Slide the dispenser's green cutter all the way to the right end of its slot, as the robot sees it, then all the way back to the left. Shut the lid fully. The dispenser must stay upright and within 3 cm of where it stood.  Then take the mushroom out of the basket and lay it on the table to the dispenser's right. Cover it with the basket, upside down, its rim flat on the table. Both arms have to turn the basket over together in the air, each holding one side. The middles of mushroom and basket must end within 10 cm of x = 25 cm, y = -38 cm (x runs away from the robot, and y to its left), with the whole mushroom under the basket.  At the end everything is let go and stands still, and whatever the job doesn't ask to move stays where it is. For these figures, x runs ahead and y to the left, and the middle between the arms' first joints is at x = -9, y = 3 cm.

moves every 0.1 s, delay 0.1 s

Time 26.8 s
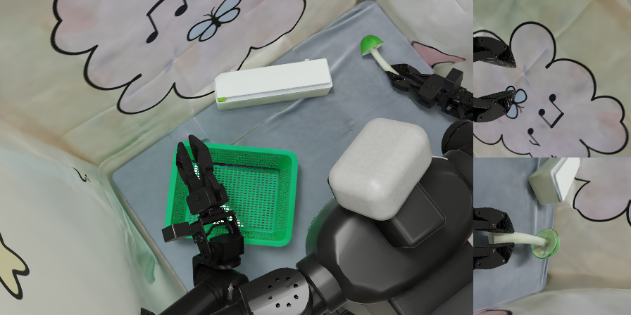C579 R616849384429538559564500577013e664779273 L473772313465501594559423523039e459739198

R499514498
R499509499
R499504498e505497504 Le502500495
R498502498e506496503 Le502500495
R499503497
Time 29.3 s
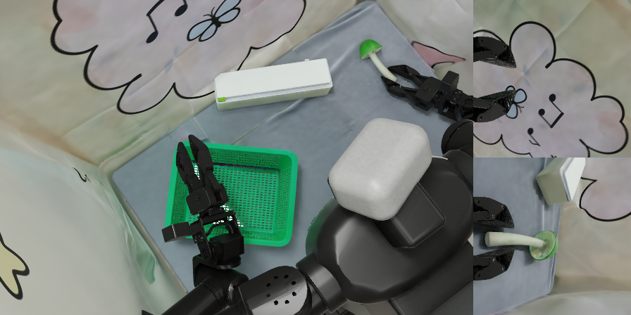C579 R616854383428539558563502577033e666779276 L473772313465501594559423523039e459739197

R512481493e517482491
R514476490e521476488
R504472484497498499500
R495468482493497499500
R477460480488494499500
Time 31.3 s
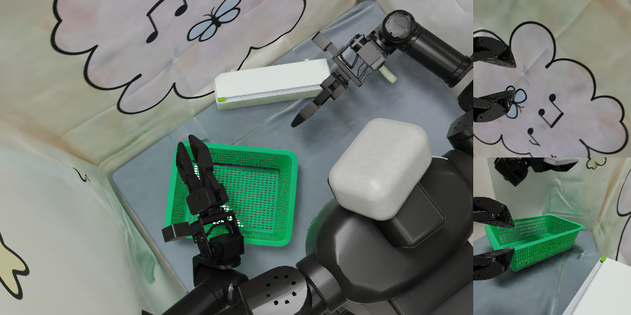C579 R538816331433541438527591531033e646774341 L473772313465501594559423523039e459739197

R489500497495498499500
R496500499
R500501502
hold
hold
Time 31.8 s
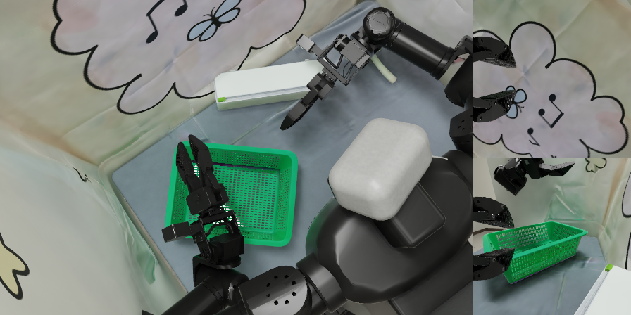C579 R533815330435537433527593526033e638773346 L473772313465501594559423523039e459739197

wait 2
R498505499499499502500
R496511497497499503500
R492521493493498506500
R491530490491497508500e478505501
R489531487491496507500e476502504
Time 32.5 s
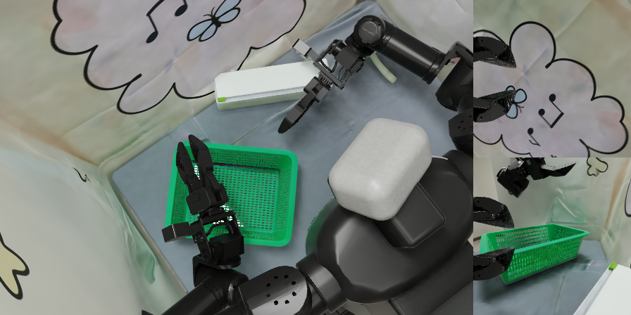C579 R531822328434527430519596519033e633776345 L473772313465501594559423523039e459739197

R492532484493495505500
R489520484496497503500
R490512485498499500500
R489504489
R491503488
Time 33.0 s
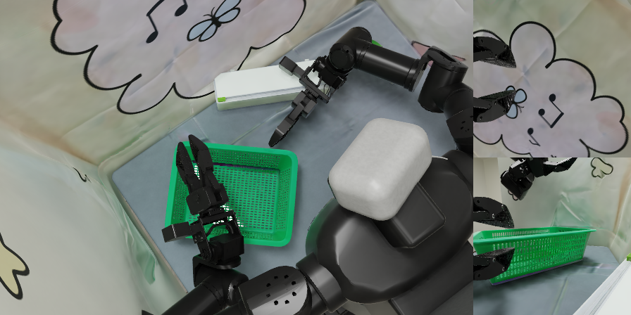C579 R525832321436516425511599511033e623778344 L473772313465501594559423523039e459739197

R493501491
R495500494
R497499498
hold
hold
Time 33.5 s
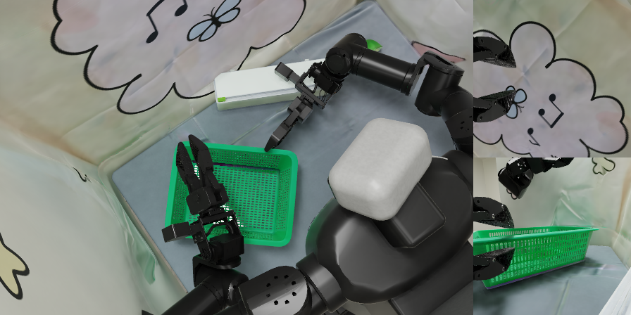C579 R523832318436516425512599511033e622779343 L473772313465501594559423523039e459739197

hold
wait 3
R500500500500500501466
R500500500500500500466
R501501499500500500477
R501501499500500500492
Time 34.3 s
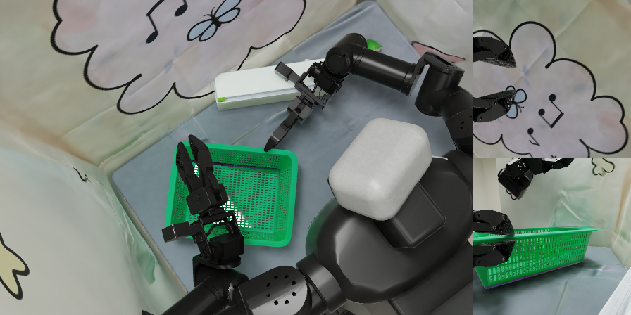C579 R523832318436515425511599511008e622779343 L473772313465501594559423523039e459739197

R501502500500500500492
R501501500500500500492
hold
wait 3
R500496501498500501492
R499491501496500503492
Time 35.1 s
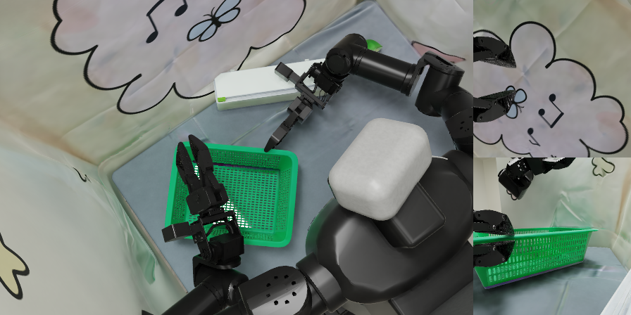C579 R523832318436514425510599510008e622779343 L473772313465501594559423523039e459739197

R498480506494501506493
R497470511492502508493
R497463521494505506494
R496457528496507504494
R501455534498508503494 L501500500499503499500
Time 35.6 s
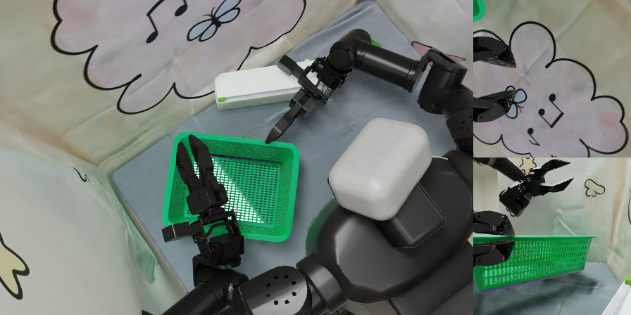C579 R523820323432502427503600500006e624778344 L473772313465501594559423523039e460738196

R506457535500508502494 L503499500498506497500
R517462535500507502494 L506496497495512492500
R526465533499506503494 L510493497493518488500
R533470530500505501494 L508482496493521486500
R536471529500504501494e535474510 L509480498492525486500e534469464
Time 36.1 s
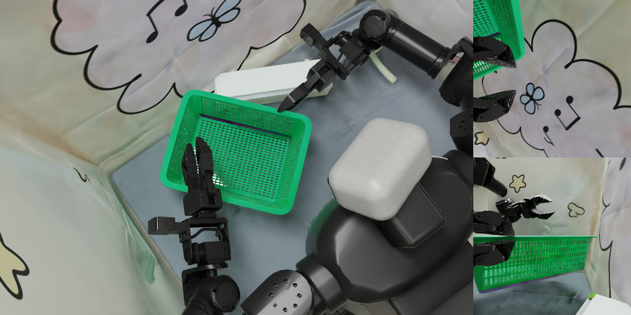C579 R532803340424501435502600499006e637772347 L478775313487515598551417520039e469727179

R537471530500504502494e534470510 L510479497491529484500e513479487
R537472528500504501494 L510478497491531483500e492490508
R535469525500503501494 L510478497490531483500
R534464524500503501494 L510479499490531482500
R528460520 L509481501491529483500e459514553
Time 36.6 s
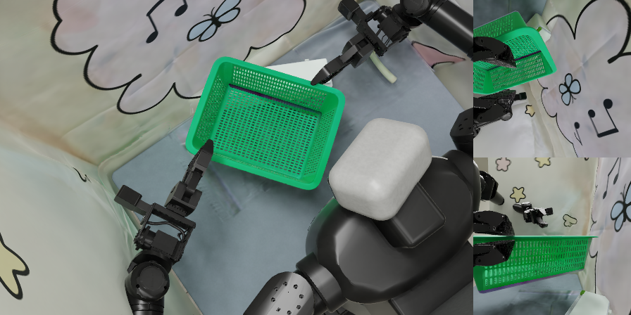C579 R551789354420501440502600499006e653758351 L487771310539529587533407516039e471721177

R525459517 L507486502492526485500e461517560
R516467512e512472506 L502494504494517491500
R509475509e509476505 L501498504496510495500
R505489501 L500498502498505497500
R501494500 L499499502
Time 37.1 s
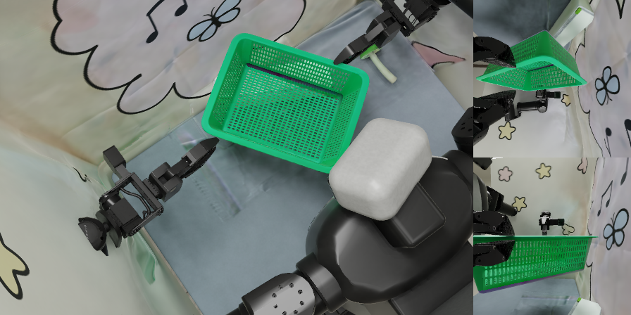C579 R561776360419502442502600500006e660747352 L492767310572526564519403518039e457727198

R499495499 L499500501
R498494500
R498495500
R498495500
R499496500
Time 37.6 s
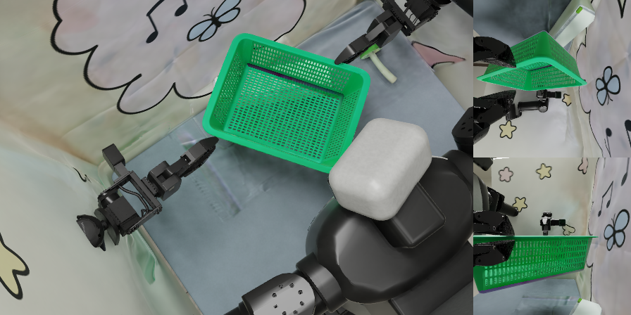C579 R561775360419501441502600499006e660746353 L491767310573526564519403518039e456727199

R499497500
hold
hold
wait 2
L499504500502501498491
L499508500504502495491
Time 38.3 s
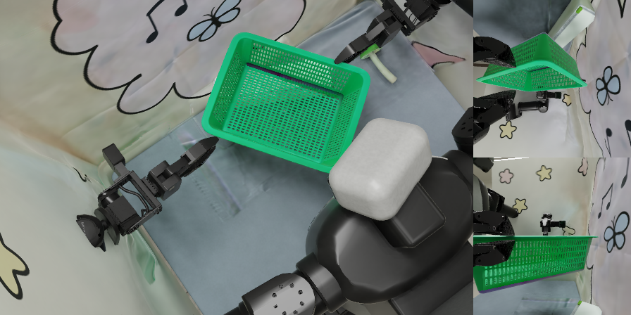C579 R561774360419500441501600499006e660746353 L491767310573525564518403517038e456728200

L501517499507505491493
L502523499509507488500
L505522501507505489500
L507518503505504491500
L509511505502503495500
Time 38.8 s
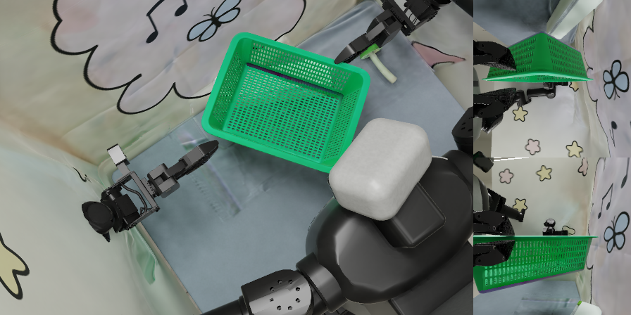C579 R561774360419500441501600499006e660746353 L492774311581504559503400502030e454733208

L511506508
L511502507
L512502505
L509502504
L506502502
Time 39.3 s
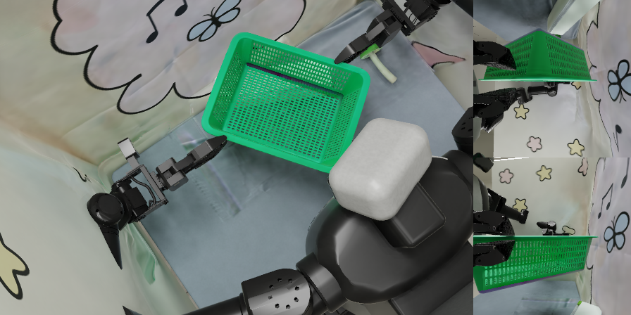C579 R561774360419500441501600499006e660746353 L497776314582501558501400501030e454736212

L503502500
L502502499
hold
hold
hold
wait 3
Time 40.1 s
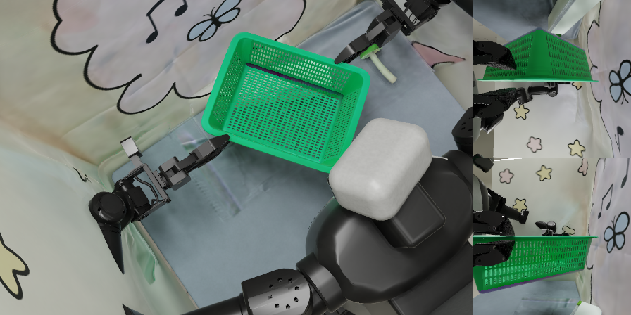C579 R561774360419500441501600499006e660746353 L498776315582501558500400501030e454736213

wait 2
L500500500500500499469
L500500500501500499469
L500500500501500500479
L499501500500500501494
L499500500500500500494
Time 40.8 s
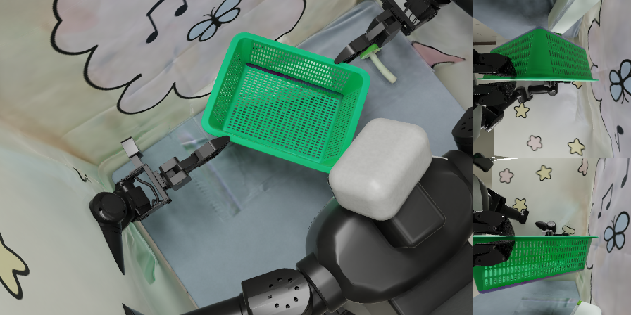C579 R561774360419501441501600499006e660746352 L498776315582500558499400501006e454736213

L500500500500500500494
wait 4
R500500500503500503494 L499500500503500502494
R500499500505500505494 L499499500506500504494
R500498499511500508494 L499497500511500508494
R500498499516500511494 L499496499515500511494
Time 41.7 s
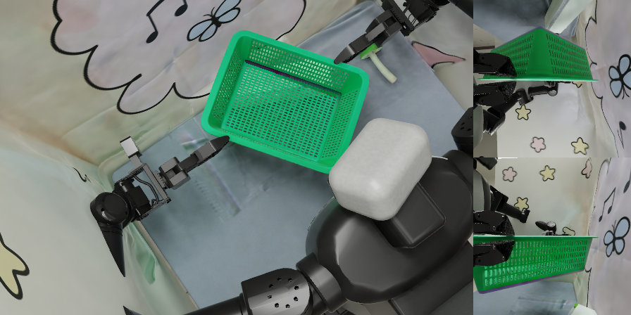C579 R561774360419500442495600506006e661746352 L498776315582500558505400494006e454736211

R500498498520500514494 L500495498520500514494
R500499498523500516494 L500495498523500516494
R501499497524500516494 L500495497524500517494
R501500497524500516494 L500495497524500517494
R501500497523499516494 L500495497523500517494
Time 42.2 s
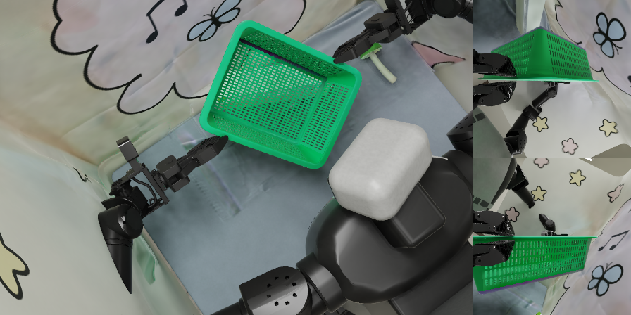C579 R560772360419500442468584544006e669742347 L497774315581501558533416456006e455734204

R500501497523500516494 L500496497523500516494
R500500497524500516494 L499496497524500516494
R500501497523500516494 L500497497523501516494
R500501497523500516494 L500497497523501516494
R500501498523500516494 L499497498524500516494
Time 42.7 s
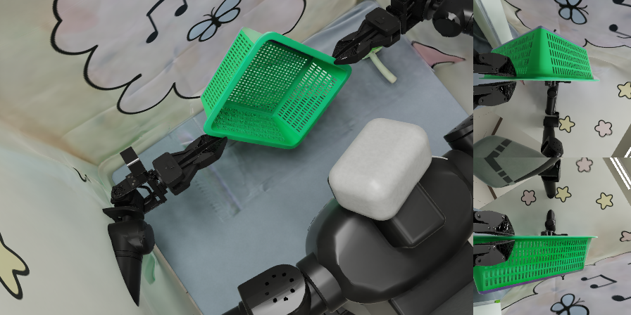C579 R559770359419500442448547572006e672740344 L496772314581501558552453428006e457733199

R499500498524500516494 L499497498524500516494
R499500499524500517494 L498497499523500516494
R499501499523500517494e495527491 L498497499523500516494
R499500500523501517494 L498497499524500516494
R499499500524501517494 L498497499524500516494e501515505
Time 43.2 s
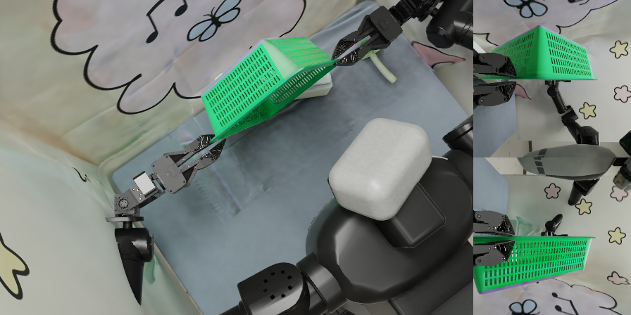C579 R559769358419500441441487580006e671750341 L496770313581501558558513419006e457736200

R498499501524501517494 L498497500524500516494e502516506
R497498502524501517494 L497495500524499517494
R497497502524501517494 L497495500524499517494
R497496501524501518494e476533492 L497495501524500517494
R497497502523501518494e473533493 L497495501524500517494
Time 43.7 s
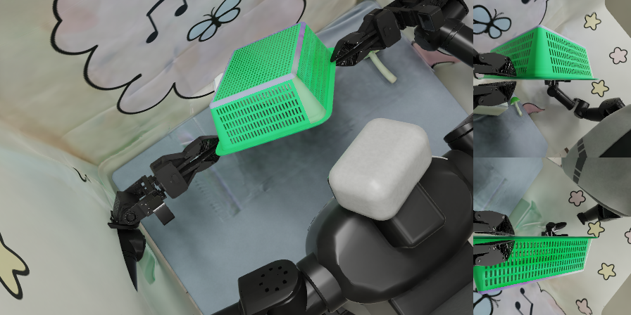C579 R558768357419501441454437562006e663763339 L495768312581501559545564437006e457742204

R497496502523501518494 L497494501524500517494
R497495502524501518494 L496494501525500517494
R497495502524501518494 L496494501525500517494
R496494502524501518494 L496493501524500517494
R496494502521500516494 L497492501522500515494e508520501
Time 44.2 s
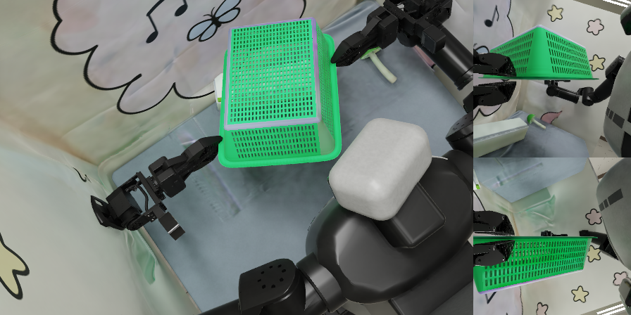C579 R558767357419501441481405525006e649775338 L495767312581501559518595474006e458748209

R497495502517500514494 L497492501519500513494e509523501
R498496501511500510494 L498494500514500508494
R498497501507500506494 L499494500509500505494
R499497501504501504494 L499495500505500503494
R499497500 L500496500e499496498
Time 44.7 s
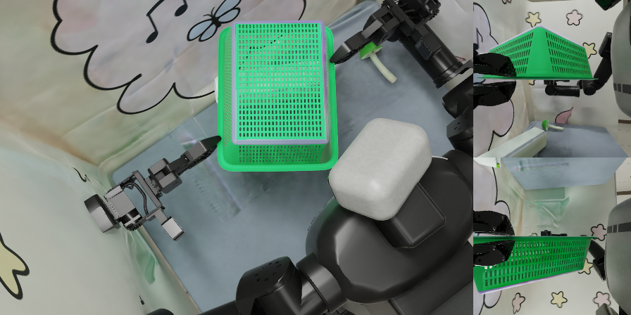C579 R557766357419501441498400501006e640779339 L494766312581500559501600498006e461756209

L500498500e498495498
hold
hold
hold
R500500500499500500519
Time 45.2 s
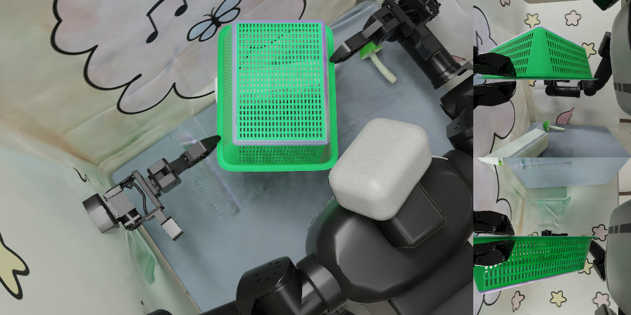C579 R557765357419500442499400500006e639779339 L494765312581500559500600500006e461755209

R500500500500500500519
R500501500500500499516
R500501500500500499507
hold
hold
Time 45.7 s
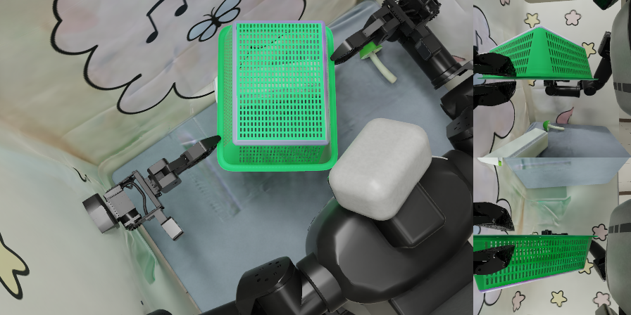C579 R557765357418500442499400501024e639779338 L494766312581500559500600499006e461755209

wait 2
R501500501
R502500502499501500500
R508499506497504498500
R514498510495508497500 Le497492497
R520489514492515494500e534503474 Le496490497
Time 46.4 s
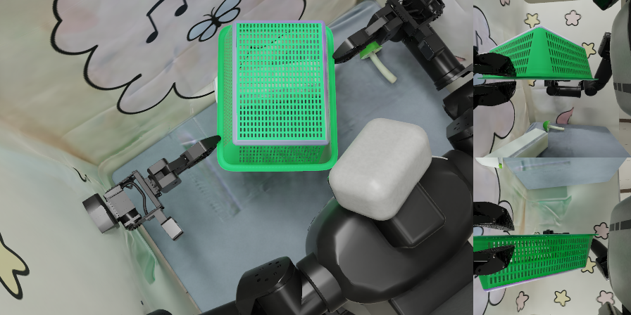C579 R559765359416500445497400504025e642780335 L494765312581500559501600500006e461755209

R523481515489521492500e543504461
R525473514490524491500 L503506502500498500494
R523468508489525491500 L506510504500496499494
R518474503493519493500 L514523507500491499494
R512484500497512495500 L520535511500487500494e510498470
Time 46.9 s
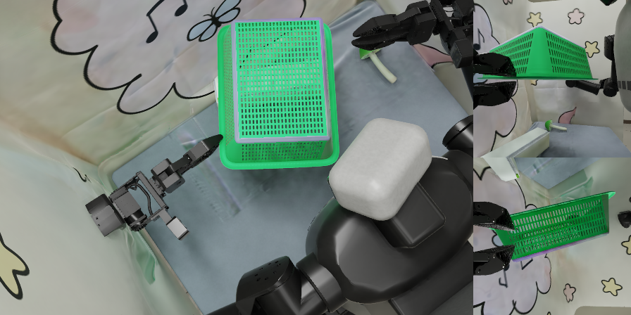C579 R568753366402506480489405527025e660781317 L495769314577500563501600500006e462754205

R505493500498505497500 L529544511499487500494e514502471
R502498499 L534545512500487500494
L542539513501490499494
L548532514501493498494
L552527517501497498494
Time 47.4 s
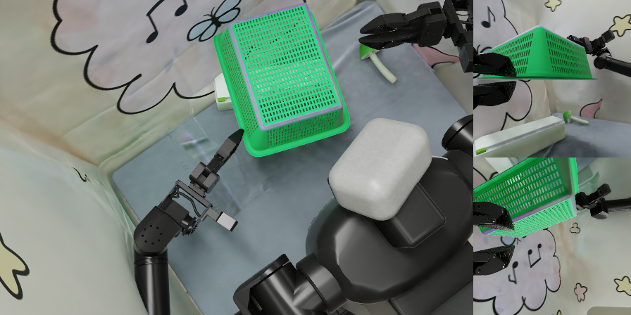C579 R570750366401509487487406531025e664780311 L509791323560502580499600498006e471761195

L555523518502499498494
L555520520
L556520520502500499494
L556520520
L556519518
